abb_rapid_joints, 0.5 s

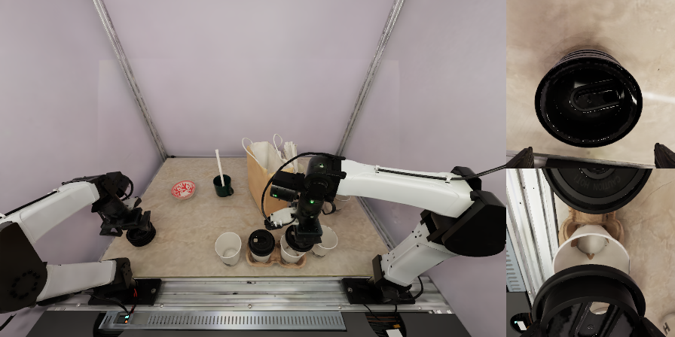R joints 67 91 85 -84 0 -22, 107 -149 184, 0 -1 -100, 100 -1 0, 71. L joints 12 66 45 -67 0 0, 169 433 93, 3 0 -100, 20 -98 0, 94. Camera -155 -4 663, 77 0 -64, 0 -100 0
T_ROB_R: MoveAbsJ [67.3,90.7,84.8,-84.4,0.3,-22.4], vmax, fine, tool0;
T_ROB_R: g_MoveTo 70.5;
T_ROB_L: MoveAbsJ [11.7,65.7,44.7,-66.7,0.3,-0.1], vmax, fine, tool0;
T_ROB_L: g_MoveTo 93.6;

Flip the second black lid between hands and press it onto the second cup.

T_ROB_R: MoveAbsJ [67.3,90.7,84.8,-84.4,0.4,-22.4], vmax, fine, tool0;
T_ROB_R: g_MoveTo 66.0;
T_ROB_L: MoveAbsJ [12.1,66.9,44.2,-67.7,-0.3,-0.9], vmax, fine, tool0;
T_ROB_L: g_MoveTo 94.6;
